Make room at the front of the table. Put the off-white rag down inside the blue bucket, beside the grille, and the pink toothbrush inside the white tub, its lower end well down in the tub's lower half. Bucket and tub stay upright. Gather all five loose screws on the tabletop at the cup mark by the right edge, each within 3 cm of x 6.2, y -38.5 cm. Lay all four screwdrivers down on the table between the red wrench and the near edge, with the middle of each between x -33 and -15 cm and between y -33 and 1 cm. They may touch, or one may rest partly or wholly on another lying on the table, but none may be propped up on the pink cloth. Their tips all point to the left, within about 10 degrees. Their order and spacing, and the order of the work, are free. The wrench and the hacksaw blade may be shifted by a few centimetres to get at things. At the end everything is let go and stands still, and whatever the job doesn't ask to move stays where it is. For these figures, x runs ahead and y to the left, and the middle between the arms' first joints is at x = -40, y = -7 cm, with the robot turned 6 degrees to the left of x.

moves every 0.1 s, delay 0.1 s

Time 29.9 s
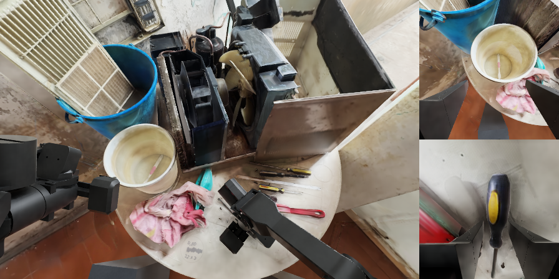C563 R527682265502600498432500426034 L437612283511584554598500481085

R500500500
R500500500
R500500500
hold
R501499500
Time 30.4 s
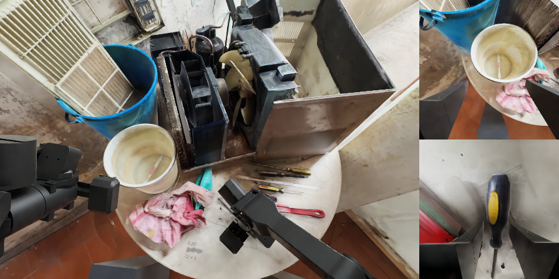C563 R527682265502600498432500426034 L437612283511584554598500481085

hold
R500498499500500500465
R500496500500501500465
R500496501500501500479
R499497501500501500481
R499492500500500500481
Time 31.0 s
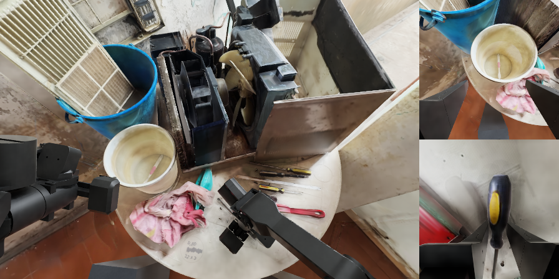C563 R527681265503600498432500427019 L437612283511584554598500481085

R500486501501500500481
R500480501
R500477500
R500481500
R500487500
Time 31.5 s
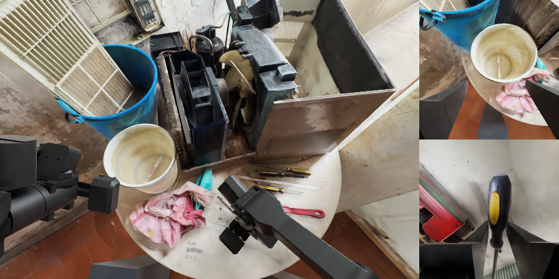C563 R527673264503600498432500427019 L437612283511584554598500481085

R500494501
R500497501
hold
hold
R511500498500494500490
R523501496500487500490
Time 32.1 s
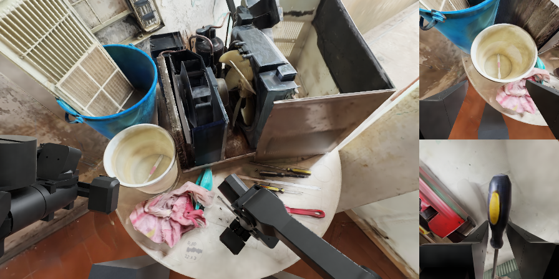C563 R528671264502600498433500426019 L437612283511584554598500481085

R541503490500477500490
R553503487500470500490
R553505486500469500490
R546505489500472500490
R530511493500482500490
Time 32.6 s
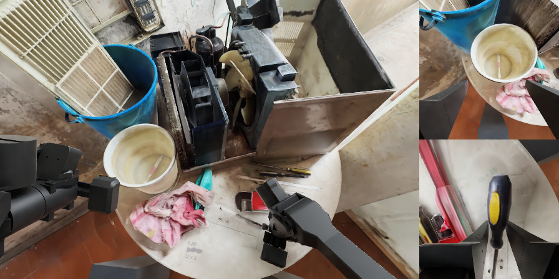C563 R551673259502600498474498403019 L437612283511584554598500481085

R518518495500489500490
R507519498500496500490
R502518500
R500510500500499500514
R500503499500500500511
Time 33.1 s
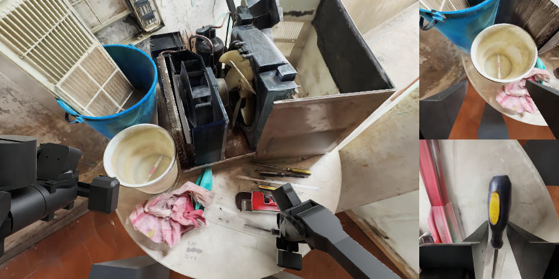C563 R556680258502600498483499401020 L437612283511584554598500481085

R500500500500500500510
hold
hold
hold
hold
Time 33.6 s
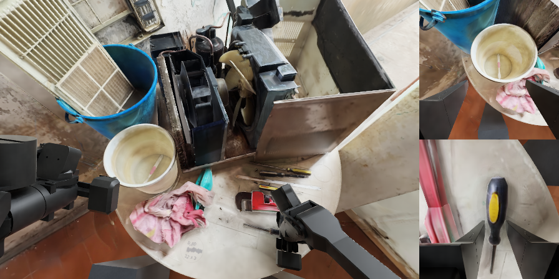C563 R556680258502600498483498401030 L437612283511584554598500481085

R500491500
R500482501
R501474508501500502500
R503472515501500504500
R506478532502500507500
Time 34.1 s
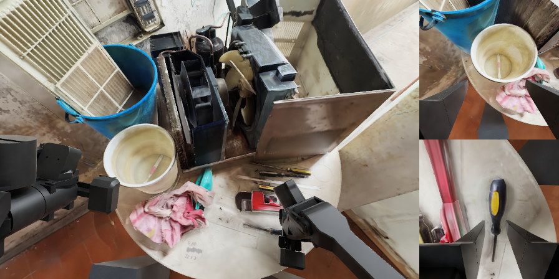C563 R556671261499600498482498402030 L437612283511584554598500481085

R508487545502499510500
R511496552502499511500
R510500552502499511500
R508503544501500510500
R507505536501500508500
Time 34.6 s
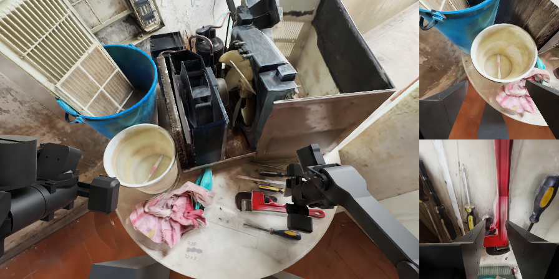C563 R561669285481598501483498401030 L437612283511584554598500481085

R505504525501500506500
R503503517501499504500
R501501508
R500501502
hold
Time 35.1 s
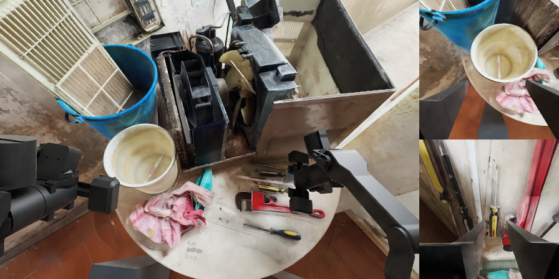C563 R562671292475597502484498401030 L437612283511584554598500481085

hold
R499508500
R498516500499501500500
R497520500
R498520500
R499517500
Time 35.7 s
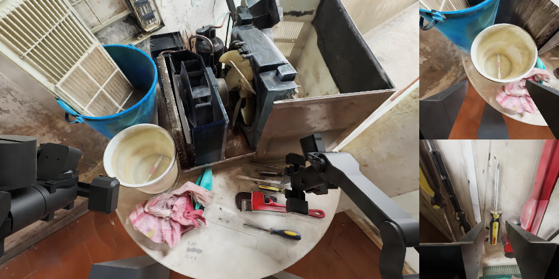C563 R561677292475597501483497401030 L437612283511584554598500481085

R499514500
R499508500500500499470
R500503499500500499470
R500500500500500500483
R499500499500500500485
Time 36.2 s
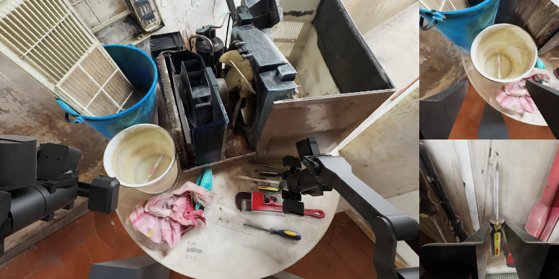C563 R560681292475597501483497401016 L437612283511584554598500481085

R501493500500501500485
R500487500500500500485
R500481500
R500478500
R500481500
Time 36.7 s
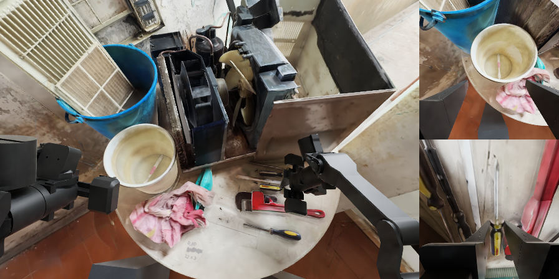C563 R561674292476597501483497402016 L437612283511584554598500481085

R500487500
R500494500
R500497501
hold
hold
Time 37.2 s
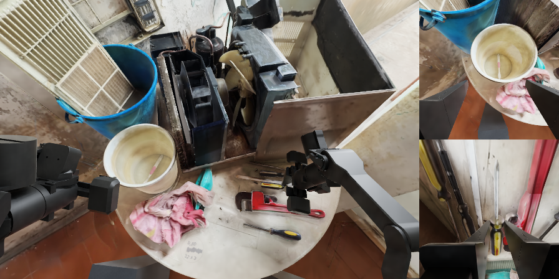C563 R561671292476597501483497402016 L437612283511584554598500481085

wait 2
R495499495502493499490
R491498490503485497490
R484497482505472494490
R479496477507463492490
R476496471507456491490
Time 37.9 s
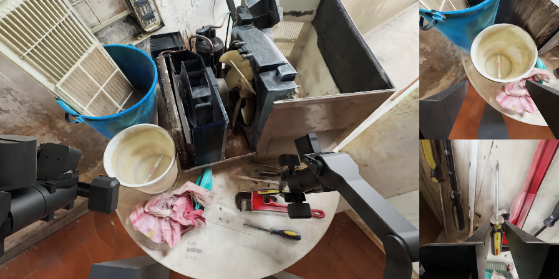C563 R555670286481598500518504402016 L437612283511584554598500481085

R474496469506452491490
R474497468505451491490
R474497469504451491490
R474497469503451491490
R474498468501451491490
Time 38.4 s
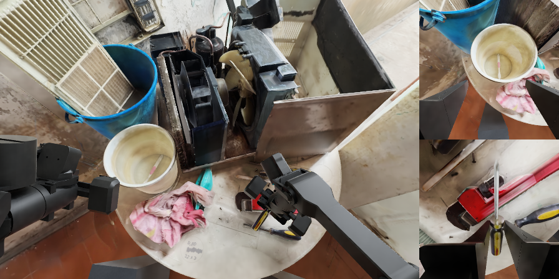C563 R542668271496600498586503449016 L437612283511584554598500481085

R474500468499450492490
R474501469498450492490
R473502469496450493490
R473503469495451493490
R473505470494451494490
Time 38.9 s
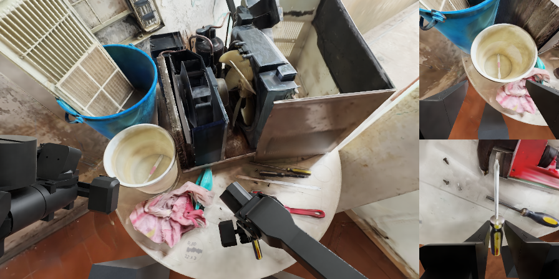C563 R529668255510599495594492534016 L437612283511584554598500481085

R474506470493451493490
R475507471491453494490
R475506472491455495490
R480507476491463496490
R483508480492469496490
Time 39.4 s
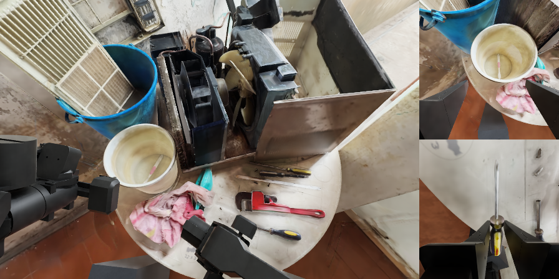C563 R516671241523597494540496592016 L437612283511584554598500481085

R489514487495480497490
R492518492497487499490
R498519497498494499490
R499517499
R501510499500500499514
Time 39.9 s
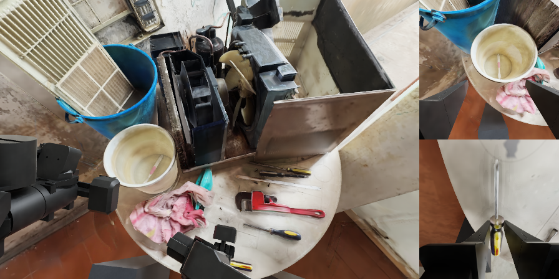C563 R513679237527596494520500598016 L437612283511584554598500481085

R501503500500500500512
R500500500500500500511
hold
hold
hold
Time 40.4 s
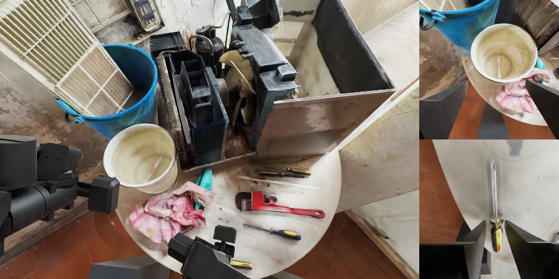C563 R513680237527596494520500598027 L437612283511584554598500481085

hold
R501489500
R501478501
R506473510503508501494
R512473518507515501494
R523481535513528502500
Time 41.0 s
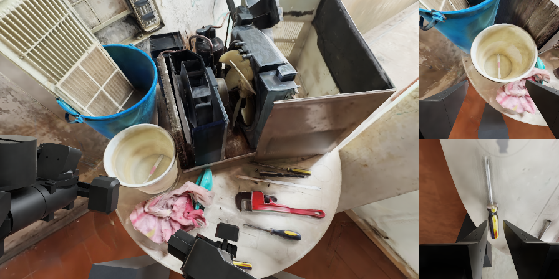C563 R515671241526596495530497595019 L437612283511584554598500481085

R531488547517537502500
R538494555519544504500
R538495557520546506500
R539501557519546508500
R538504557518546510500
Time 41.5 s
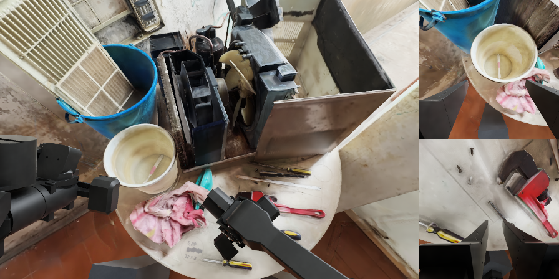C563 R533667267520597510586477546021 L437612283511584554598500481085

R537508555517544511500
R535509553516542512500
R530510544513536511500
R525509537510530510500
R516506525507520508500
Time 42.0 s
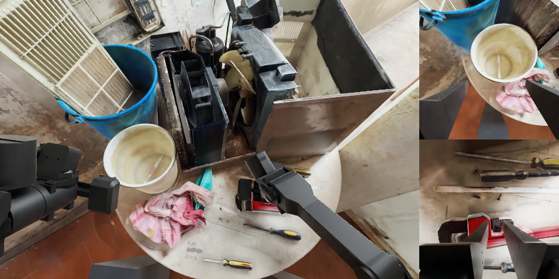C563 R549672291514596524597492477021 L437612283511584554598500481085

R511505517505513506500
R505503508502506502500
R501502502
hold
hold
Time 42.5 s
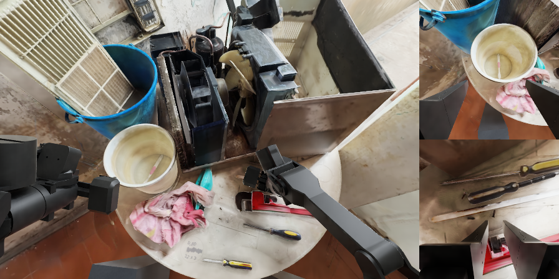C563 R552673295512596526594497466021 L437612283511584554598500481085

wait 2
R501508502
R501515504
R502518504
R502516504
R502513504
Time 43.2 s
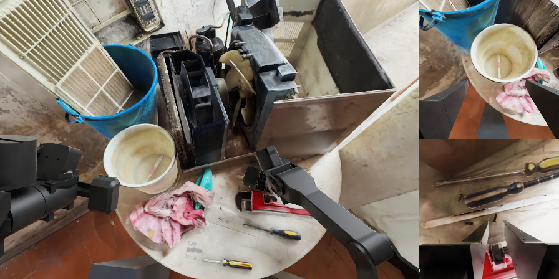C563 R552679297512596526594497465021 L437612283511584554598500481085

R501511503
R501507502
R500503500
R500501500500500500479
R500501500500500500479
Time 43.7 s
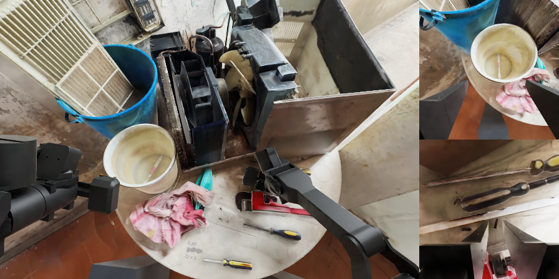C563 R552682298512596527594498465007 L437612283511584554598500481085

R500501499500500500493
hold
R500491497
R498482494
R498478495
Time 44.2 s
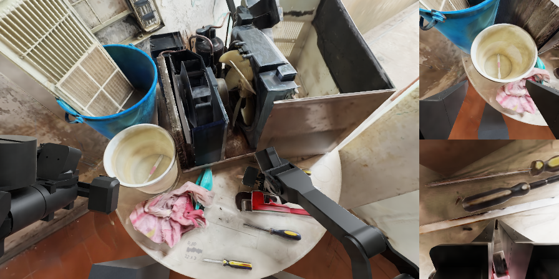C563 R553679296513596525594497465004 L437612283511584554598500481085

R497480496
R498489498
R499496499
hold
hold
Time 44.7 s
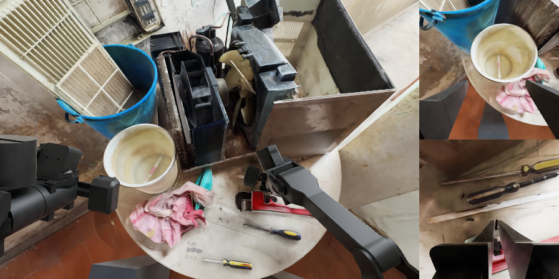C563 R552674295513596526594497465004 L437612283511584554598500481085

R499498501
R499498501
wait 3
R511498503501497500496
R521497506502495500496
R539495511503491500496
R552494514504487500496
R562495517505485500496
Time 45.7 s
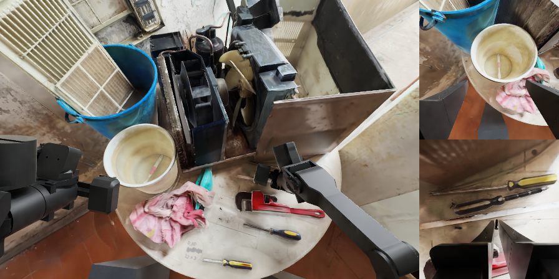C563 R566672300508595531597499476004 L437612283511584554598500481085

R564497517506484500496
R564503517506484499496
R561507517506485498496
R550509514505488499496
R541509512505490499496
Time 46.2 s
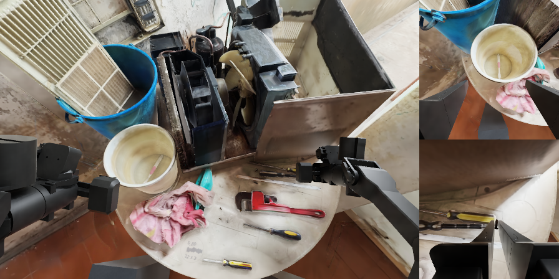C563 R596674309499591541600501501004 L437612283511584554598500481085

R526512508503493499496
R515516505502496500496
R505516502
R502517500
R500510500500500500514
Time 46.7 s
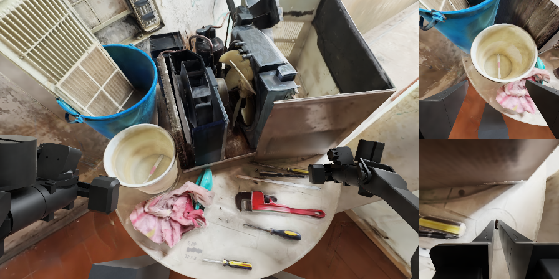C563 R604681311496590544600501507004 L437612283511584554598500481085

R499504500499500500510
R499501499499500500509
hold
hold
hold
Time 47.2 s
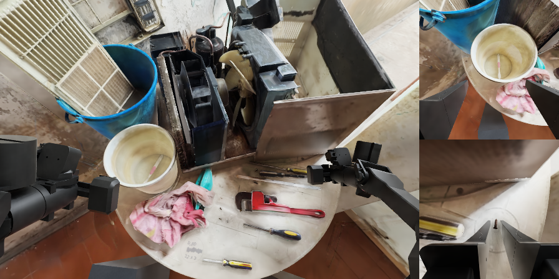C563 R603681311496590544600501508014 L437612283511584554598500481085

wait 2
R499489499
R499478500
R486472499501492499540
R474472497501484498540
R454478491500473498540
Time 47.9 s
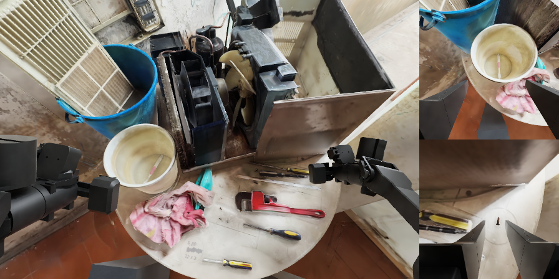C563 R598673310492590542598500518050 L437612283511584554598500481085

R440483488501466498520
R433491487503464498505
R434498487505464499500
R445502489506470500500
R454503491506475500500
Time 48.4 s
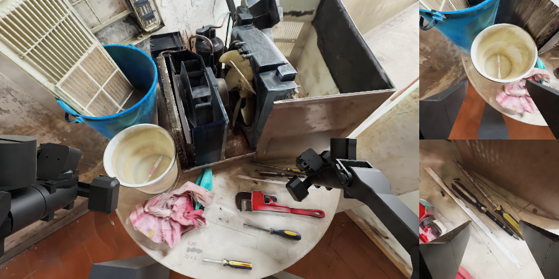C563 R568670303470589535572497570069 L437612283511584554598500481085

R468503494505482500500
R478501496503488500500
R490499499502495500500
R497499501
hold
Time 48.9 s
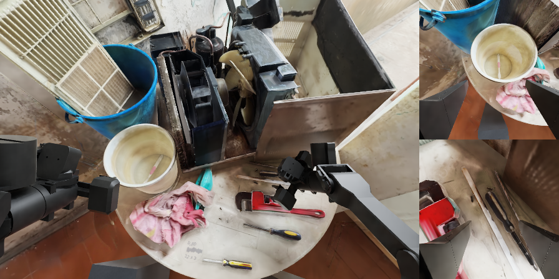C563 R558671301463587533558494581069 L437612283511584554598500481085

hold
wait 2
R496505504
R493510508
R493516507
R496518505
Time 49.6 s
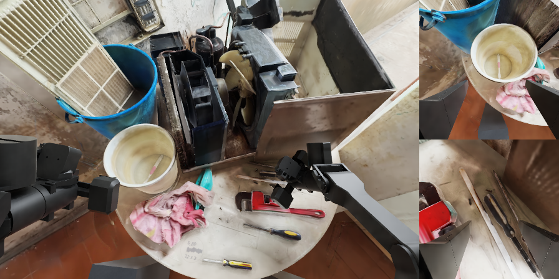C563 R556674303463587533558493581069 L437612283511584554598500481085

R497516502
R499515501
R499508500499501501488
R499504499498501501488
R499500499498500502486
